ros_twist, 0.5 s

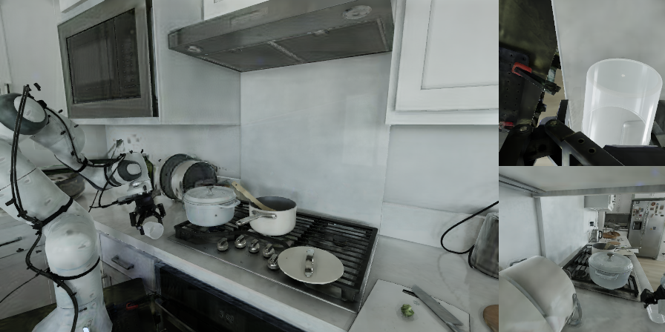R 254 249 25, 12 -27 -95, 94 35 2, 83. Camera 69 -796 477, 54 83 -17, 84 -55 0

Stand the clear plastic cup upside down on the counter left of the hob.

twist: {linear: {x: -0.002, y: 0.003, z: -0.005}, angular: {x: -0.60, y: -0.23, z: 0.01}}
gripper: {position: 0.083}
